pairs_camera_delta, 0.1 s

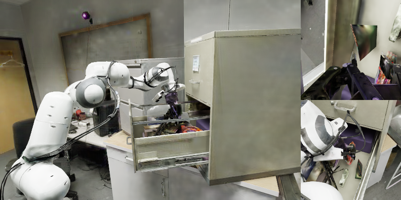R 156 122 896, 24 95 -19, -21 25 95, 44. Camera 659, -5 -97 -23

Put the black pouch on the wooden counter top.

position x=+6 y=+4 z=-3 rotation rx=-1.7 ry=-1.2 rz=+0.8 grip=+1
